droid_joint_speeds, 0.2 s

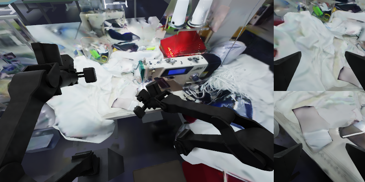R joints 27 72 31 -9 -11 -13, 270 -59 68, 48 45 -75, 68 -73 0, 86. L joints -1 71 73 -44 0 0, 354 224 276, 75 -1 -66, -2 -100 0, 86. Camera -33 17 624, 58 -11 -81, -19 -98 0

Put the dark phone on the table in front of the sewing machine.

[0.04, 0.07, 0.01, 0.05, 0.03, -0.01, 0.00, 0.00, 0.00, 0.00, 0.00, 0.00, 0.00, 0.00]
